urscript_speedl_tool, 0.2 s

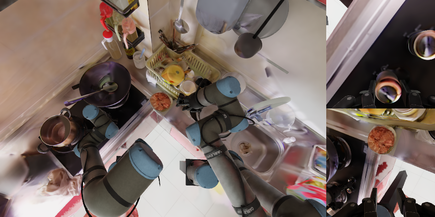R 91 763 240, -44 90 5, 82 42 -39, 36. L -358 1051 214, 0 100 0, -100 0 5, 44. Camera 1095, 0 96 29, 100 0 0

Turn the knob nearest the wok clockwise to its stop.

speedl(in_tool([0.000, 0.000, 0.000, 0.00, 0.00, 0.00]), a=5) # right
rq_move(149) # right
speedl(in_tool([0.000, 0.000, 0.000, -0.01, 0.02, 1.10]), a=5) # left
rq_move(130) # left
